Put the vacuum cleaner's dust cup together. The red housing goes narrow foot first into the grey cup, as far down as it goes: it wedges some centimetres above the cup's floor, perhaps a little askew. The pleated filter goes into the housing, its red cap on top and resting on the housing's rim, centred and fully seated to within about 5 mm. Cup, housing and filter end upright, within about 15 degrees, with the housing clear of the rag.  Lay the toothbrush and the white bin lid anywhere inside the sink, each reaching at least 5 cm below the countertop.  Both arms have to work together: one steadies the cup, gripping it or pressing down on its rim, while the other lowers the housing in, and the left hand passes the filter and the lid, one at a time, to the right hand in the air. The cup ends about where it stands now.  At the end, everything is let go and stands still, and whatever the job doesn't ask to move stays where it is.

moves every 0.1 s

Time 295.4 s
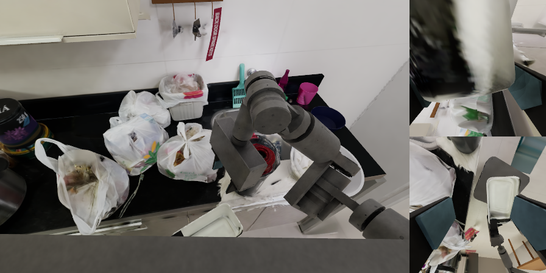C550 R515620316488599494542500409070e570588305 L487662287584500554500600500073e406626200 E500548

hold
hold
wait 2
B499500506
B498499511
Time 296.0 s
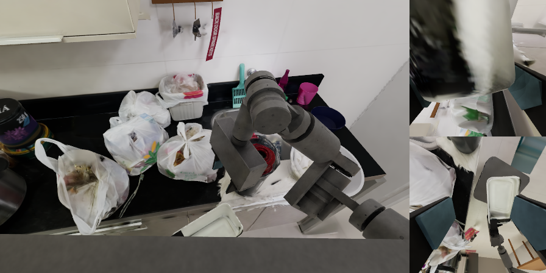C550 R515620316488599494542500409070e570588306 L487662287584500554500600500073e407626199 E500548

B497499517
B497499519
B497498520
B497498520
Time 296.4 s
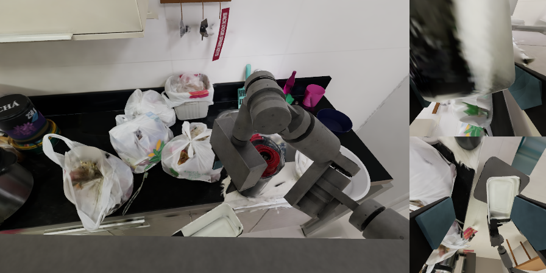C550 R515622315488599494542500409070e570589305 L487663287584500554500600500073e407628199 E500548

B497498520
B496498520
B496498520
B496498520
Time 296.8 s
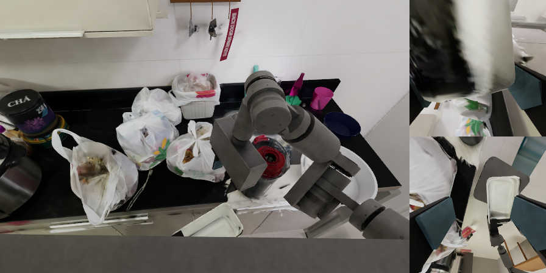C550 R514622315488599494543500410070e570589305 L487663286584500554500600500073e407628198 E500548

B497498520
B497498520
B497498520
B497498520
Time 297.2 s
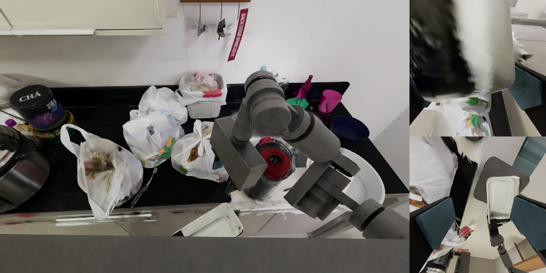C550 R514622315488599494543500410070e570589305 L487663286584500554500600500073e407628198 E500548

B497498520
B497498520
B496498520
B496498520
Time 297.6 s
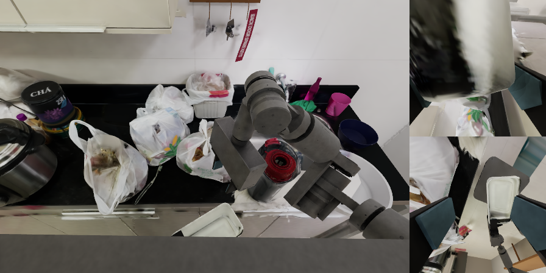C550 R511619314488599494542500409070e567586304 L483660286584500554500600500073e403624198 E500548

B496498520
B497498520
B497498520
B497498520
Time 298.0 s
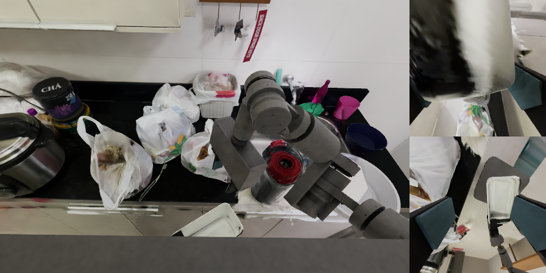C550 R511619314488599494542500409070e567586304 L483660286584500554500600500073e403624198 E500548

B497498520
B496498520
B496498520
B496498521
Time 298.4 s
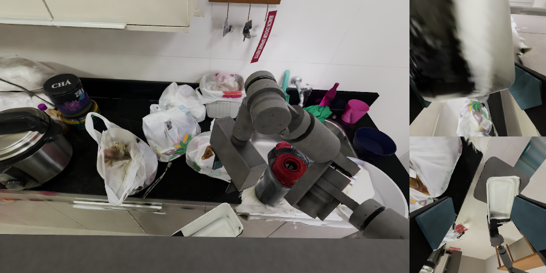C550 R511619314488599494542500409070e567586304 L483660286584500554500600500073e403624198 E500548

B497498521
B497498520
B497499520
B496499520
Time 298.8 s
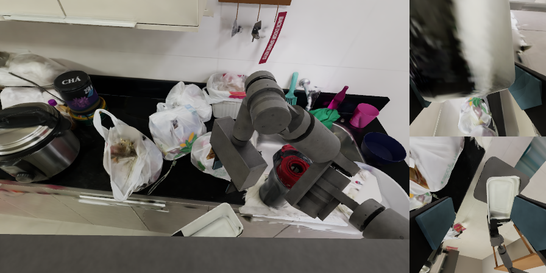C550 R516619315488599494541500409070e572586304 L488660286585500553500600500073e407625199 E500548

B496498520
B496498520
B497498520
B497498520
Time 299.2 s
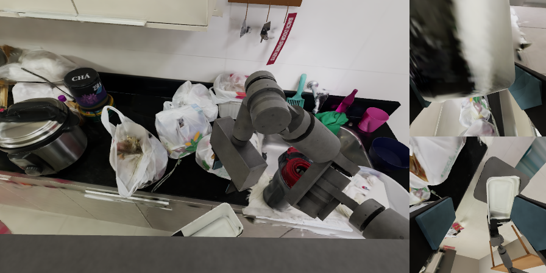C550 R510624311488599494542500409070e565591300 L482665283585500553500600500073e401630195 E500548

B497498520
B496498520
B496499520
B496499520
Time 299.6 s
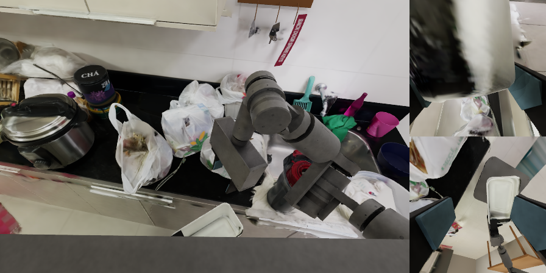C550 R510624311488599494542500409070e565591300 L481665282585500553500600500073e401630195 E500548

B497498520
B497498521
B497498521
B496498520
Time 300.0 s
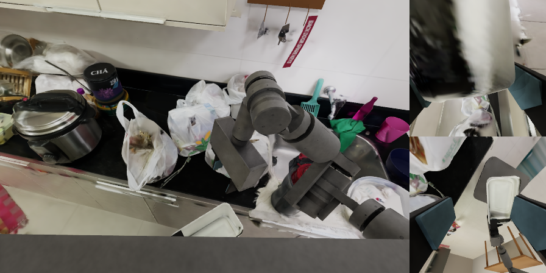C550 R510624311488599494542500409070e565591300 L482665282585500553500600500073e401630195 E500548

B496499520
B496499520
B496498520
B496498520
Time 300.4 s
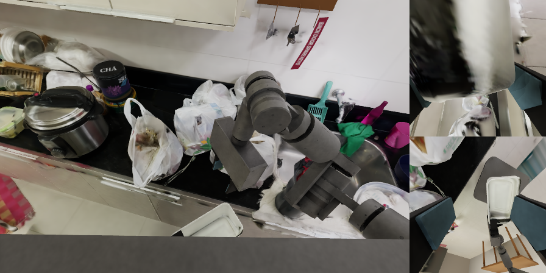C550 R515624310488599494542500409070e570591299 L487665282585500553500600500073e406629194 E500548

B497498520
B497498520
B497499520
B496499520
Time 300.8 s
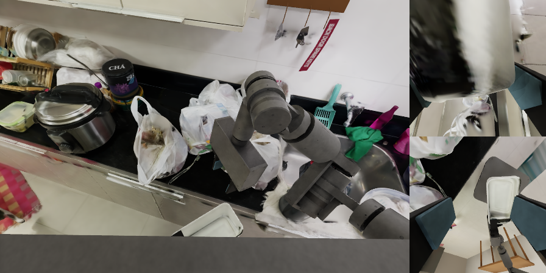C550 R515624310488599494542500409070e570591299 L487665282585500553500600500073e406629194 E500548

B496499520
B496498520
B496498520
B496498520
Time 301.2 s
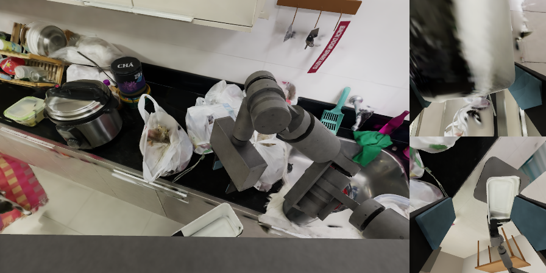C550 R515624310488599494542500409070e570591299 L487665282585500553500600500073e406629194 E500548

B497499520
B497499521
B497499521
B496498520
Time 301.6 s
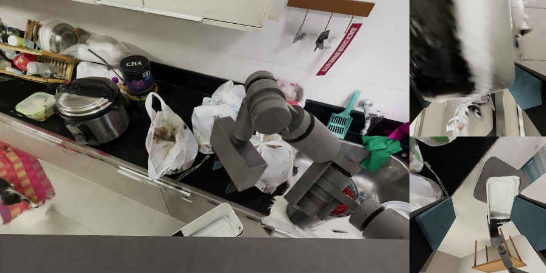C550 R515624310488599494542500409070e570591299 L487665282585500553500600500073e406629194 E500548

B496498520
B496498520
B496499520
B496499520
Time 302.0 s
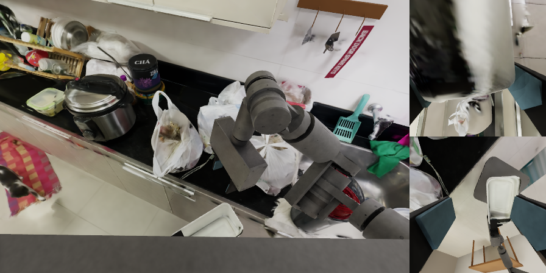C550 R515618318488599494541500409070e570586307 L487659290585500553500600500073e406624203 E500548

B496499520
B497499520
B497499520
B497498520
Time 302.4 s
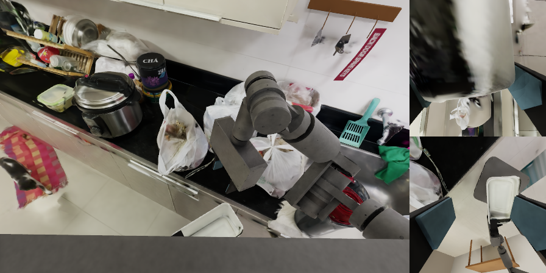C550 R515618318488599494541500409070e570586307 L487659290585500553500600500073e406624202 E500548

B496498520
B496498520
B496499520
B496499520
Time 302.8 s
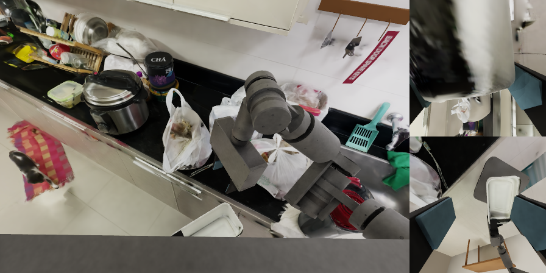C550 R515618318488599494541500409070e570586307 L487659290585500553500600500073e406624202 E500548

B496499520
B496499521
B497499520
B497499520
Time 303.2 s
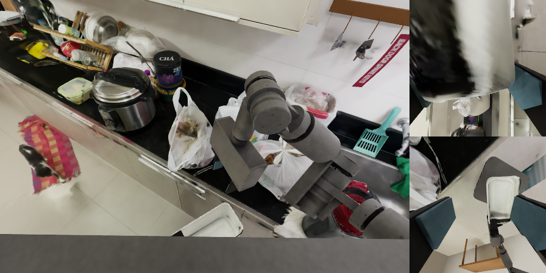C550 R511624319488599494543500410070e567591309 L484665290584500554500600500073e404630202 E500548

B497499520
B496499520
B496499521
B496499520
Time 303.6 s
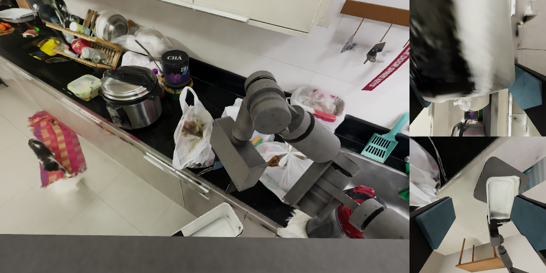C550 R511624319488599494543500410070e567591309 L484665290584500554500600500073e404630202 E500548

B496499520
B496499520
B496498520
B497498520
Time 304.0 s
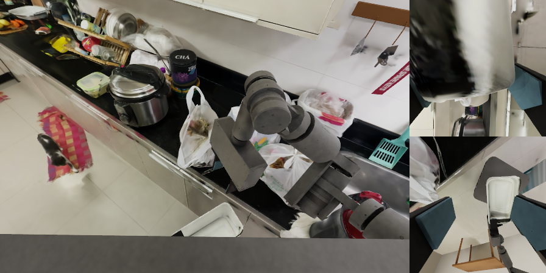C550 R511624319488599494543500410070e567591309 L484665290584500554500600500073e404630202 E500548

B497499520
B497499520
B496499520
B496499520
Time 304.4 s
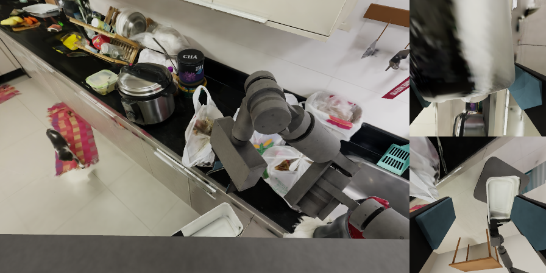C550 R516621314488599494542500409070e571589303 L488663285584500554500600500073e407627197 E500548

B496499520
B496499520
B496499521
B496499521
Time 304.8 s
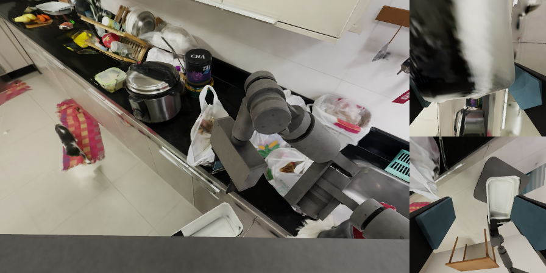C550 R516621314488599494542500409070e571589303 L488663285584500554500600500073e407627197 E500548

B497499521
B497499520
B497499514
B498500508
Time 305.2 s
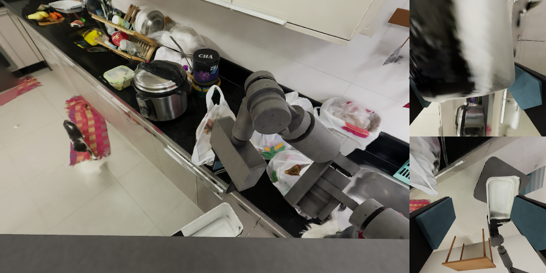C550 R516621314488599494542500409070e571589303 L488663285585500553500600500073e407627198 E500548

hold
hold
hold
hold
R500493499e501494500 L499494500e499493500
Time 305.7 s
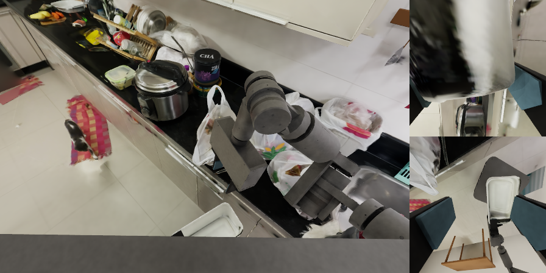C550 R516621314488599494541500409070e571588303 L488662285585500553500600500073e407626198 E500548

R500486499e501487500 L500486500e499486500
R500482500e500483500 L500482500e499483500
R500482501e501483500 L500483500e500483500
R500483500e501483500 L500483500e500482500
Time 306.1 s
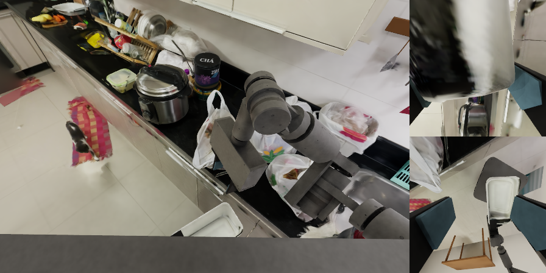C550 R514619313488599494542500409070e569586303 L486660285584500554500600500073e405625197 E500548

R500483500e501483500 L500482500e500482500
R500482500e500483500 L500482500e500482500
R500482500e500483500 L500482500e500482500
R500482500e501483500 L500482500e500482500
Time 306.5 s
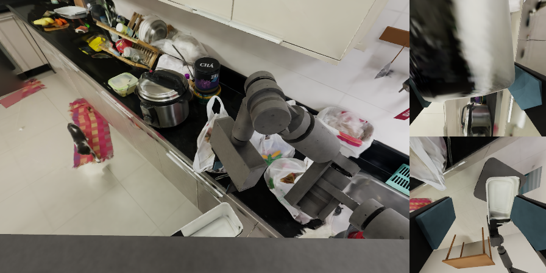C550 R515619313488599494541500409070e570587302 L487660285585500553500600500073e405625199 E500548

R500487500e501488500 L500487500e500487500
R500495500e500495500 L500494500e500494500
Re501500499 Le500498501
Re501500499 Le500498501
Re501500499 Le500498501
Re501499499 Le500498501
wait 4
R502502503500500501493
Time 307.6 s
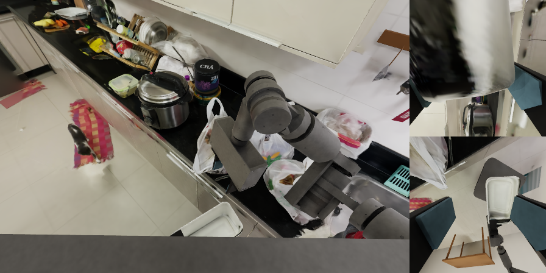C550 R514621313488599494541500409068e570588302 L486661285585500553500600501073e404626198 E500548

R504505506500501501493
R509512514501503501485
R513518520502503501485
R518526528503504501485
